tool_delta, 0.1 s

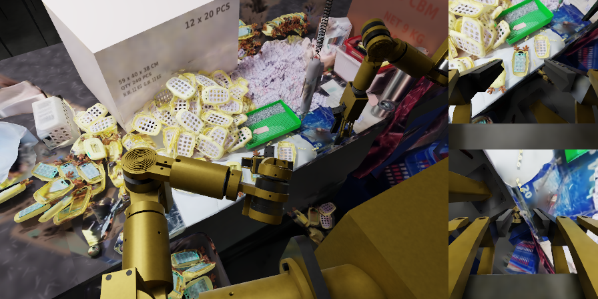R 410 857 673, -1 100 -1, -3 1 100, 40. L 131 783 504, 9 81 57, 99 -3 -12, 75. Camera 927, 0 81 58, 100 0 0

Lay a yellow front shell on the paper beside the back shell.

R500500500500500500501 L501499498500501500501
